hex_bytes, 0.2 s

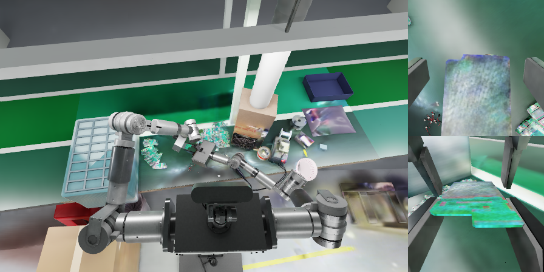R -98 1161 576, -88 21 42, 45 10 89, 38. L -151 1164 599, -28 95 11, 40 1 92, 60. Camera 1295, 0 87 49, 100 0 0

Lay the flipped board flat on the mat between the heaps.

82B7E58067FE7FCC5FABE80E8067FD7F87427F73EA
